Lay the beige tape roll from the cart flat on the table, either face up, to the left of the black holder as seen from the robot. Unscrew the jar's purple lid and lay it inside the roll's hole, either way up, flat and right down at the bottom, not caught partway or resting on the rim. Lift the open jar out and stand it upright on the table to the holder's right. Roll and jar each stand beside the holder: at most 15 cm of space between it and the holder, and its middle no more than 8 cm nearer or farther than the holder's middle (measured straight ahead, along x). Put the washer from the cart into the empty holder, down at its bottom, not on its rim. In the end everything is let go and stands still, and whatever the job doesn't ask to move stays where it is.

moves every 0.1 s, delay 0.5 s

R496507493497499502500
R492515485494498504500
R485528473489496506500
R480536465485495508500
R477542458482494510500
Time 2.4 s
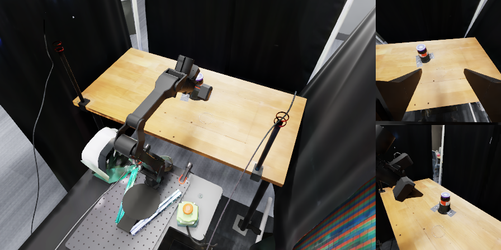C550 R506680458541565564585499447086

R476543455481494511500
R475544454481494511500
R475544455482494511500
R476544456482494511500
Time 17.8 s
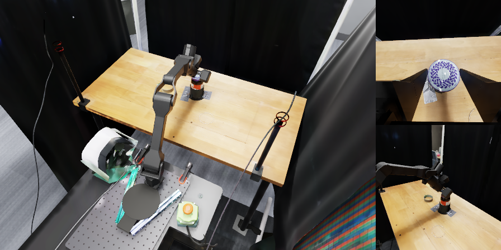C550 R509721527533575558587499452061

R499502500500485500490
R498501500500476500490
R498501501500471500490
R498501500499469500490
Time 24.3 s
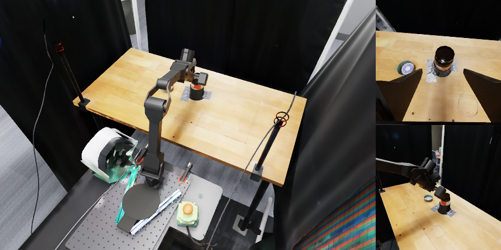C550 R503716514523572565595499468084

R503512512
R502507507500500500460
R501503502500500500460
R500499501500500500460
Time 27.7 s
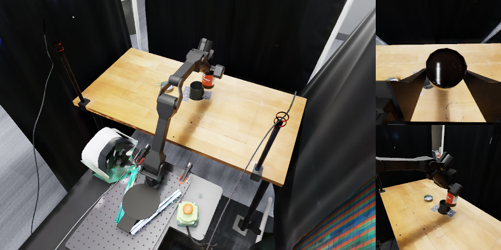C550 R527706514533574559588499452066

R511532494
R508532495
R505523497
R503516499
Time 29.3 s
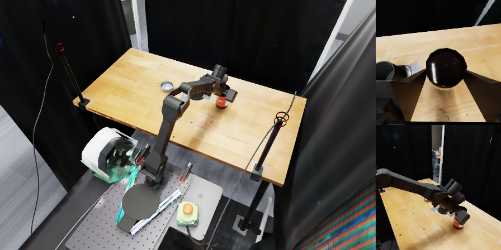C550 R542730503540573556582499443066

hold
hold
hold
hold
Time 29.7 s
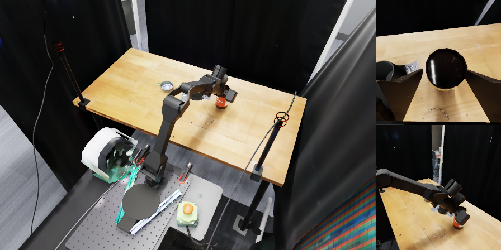C550 R542731503540573556582499443083

R496493495
R493485488
R485474478
R481468471
R479469461499501502500
R479473454497501503500
R482490443494503506495
R485504436491504508495
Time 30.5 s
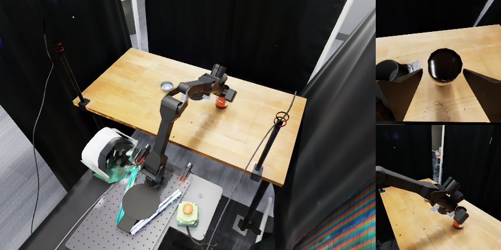C550 R539725498540572556582499443083

R486514432489504510492
R487513432490504509500
R487513433490504509491
R488513432490504509500
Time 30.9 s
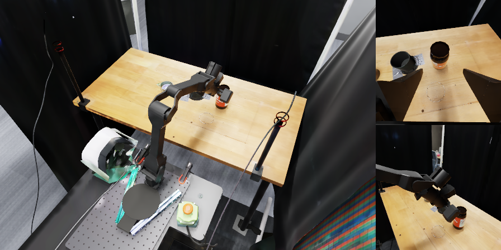C550 R531714480538576553581500441080

R487513432490504510491
R487514432490504510500
R487513433490504510491
R487513433490504509500
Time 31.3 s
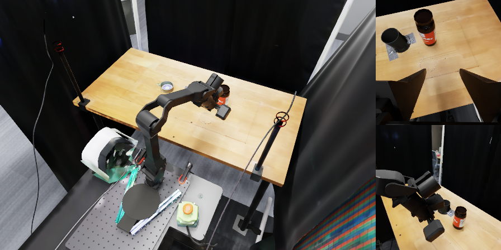C550 R526718453531587539577502436069

R487513432489504509490
R487513432489504510500
R487513434490504510491
R487514435490504509500
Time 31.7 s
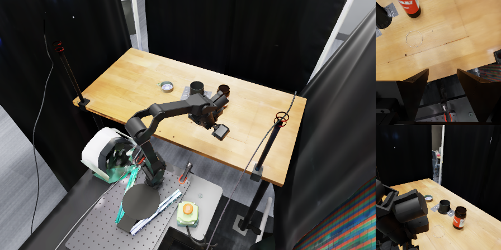C550 R521723425520595525572503431058

R488518441492504507493
R488522446493503507500
R488529458495502505500
R490532468496501503500
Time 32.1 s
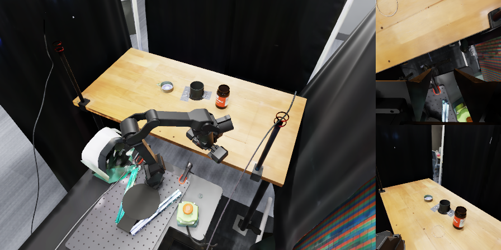C550 R515727398507599511568503427046

R491536479
R493537484
R494531490
R495524492
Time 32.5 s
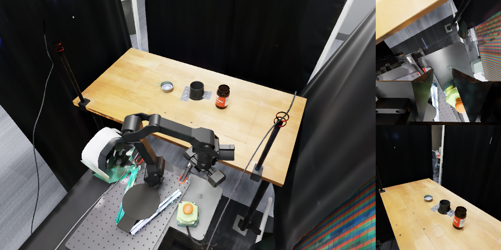C550 R510736377499600502565502424038

R498512496
R499504499
hold
hold
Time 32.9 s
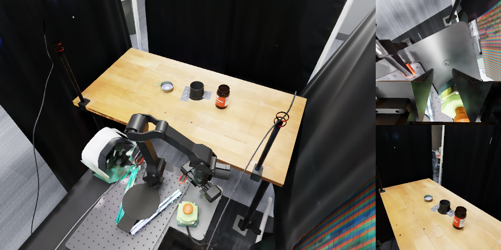C550 R507750370498600500564501423038

hold
hold
R502501499500500500495
R503503499500500500495
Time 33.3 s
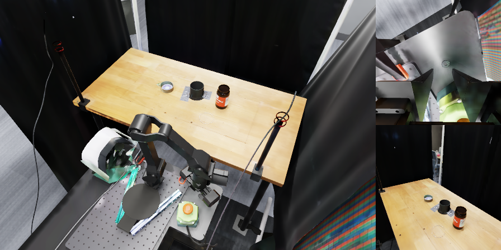C550 R506753370498600500564502423038

R503504499
R503503500
R502502500
R502502500
R502503499
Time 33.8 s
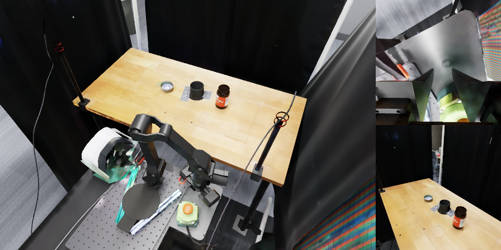C550 R507753369498600500564502423030

R503504499
R503504499
R502502500
R501502500500500500495
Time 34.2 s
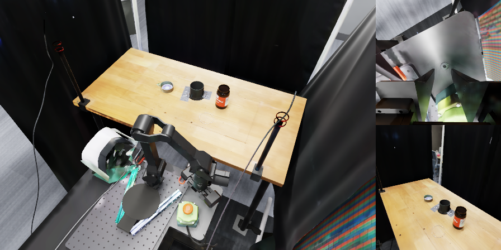C550 R508754369498600500564502423033

R501504500500500500495
R501505500
R500503500
R500503500
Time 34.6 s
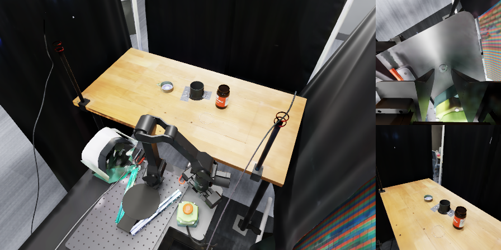C550 R509755369498600500564502423033

R499504500
R499505500
R499505500
R500500500
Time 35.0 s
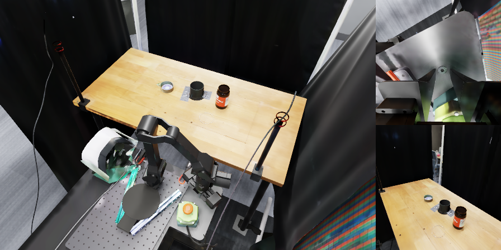C550 R509757369498600500564501424028

R500500500
R499499500
hold
R500501500
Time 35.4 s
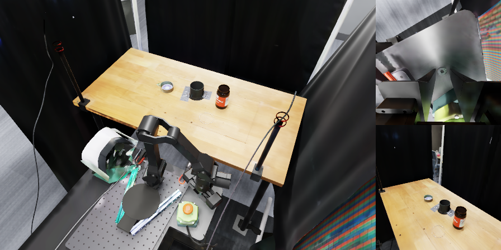C550 R510757369498600500564501424027

R499503500
R499502500500500500485
R498502500500500500485
R497502500500500501494
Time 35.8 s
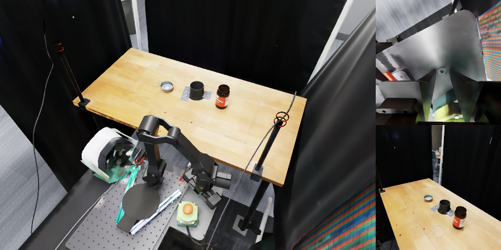C550 R509757369498600500564502423027

R500499503
R499499502
hold
R500500500500500500506
hold
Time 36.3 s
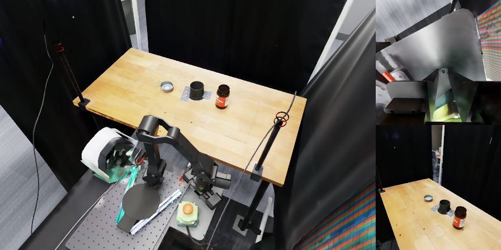C550 R509757368498600499564501423017

hold
hold
R499490504
R499480507
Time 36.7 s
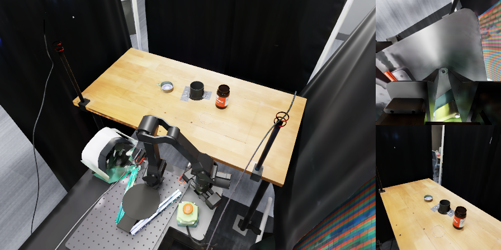C550 R509757369498600500564501423017

R499465513
R499456517
R499454528501499498500
R496457537503497498500
R494467551505495497500
R493475559507494496500
R493484565508492495500
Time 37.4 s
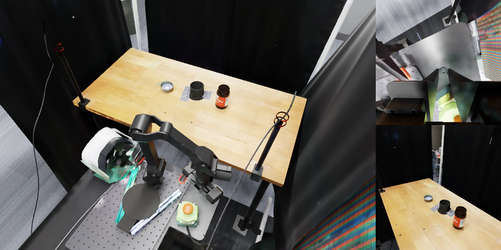C550 R509745373498600499565501424017

R493488567508491495500
R493490569508492494500
R493491570509492494500
R493491569509492494500
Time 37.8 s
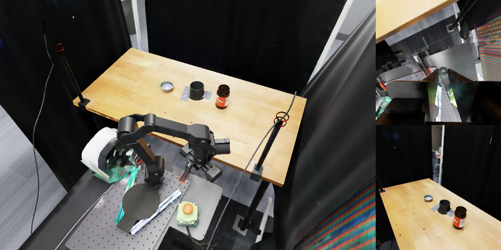C550 R507731392502600505569502428017

R492491569508491495500
R492491569508491495500
R493490569508492494500
R494490569509492494500
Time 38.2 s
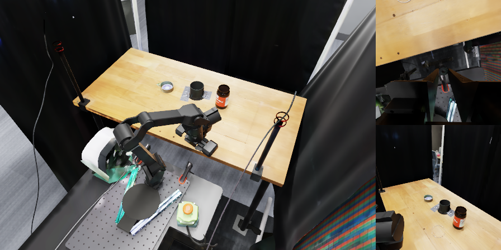C550 R505727419509598516578503437017

R493490569509492494500
R493492568508492495500
R493491569508491495500
R496494568507492495500
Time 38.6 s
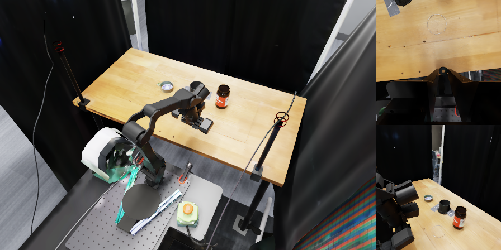C550 R502724447514595529586503448017

R499496568507493495500
R504502567505495496500
R508506566504496497500
R514512562502498499500
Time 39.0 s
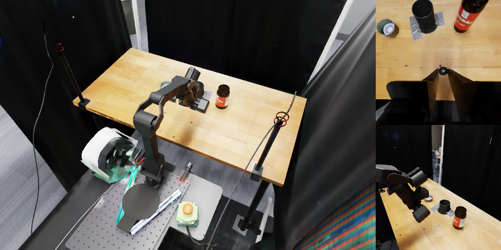C550 R499721475516590541591502459017

R517515560
R517518550
R514519542
R510517528
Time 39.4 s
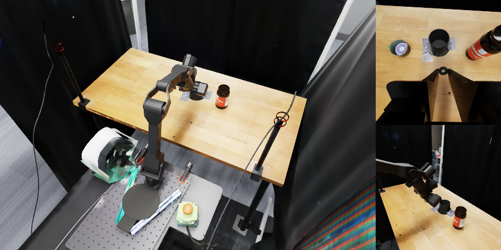C550 R501722502517586549594500467017

R506514518
R503508508
R501504502
hold
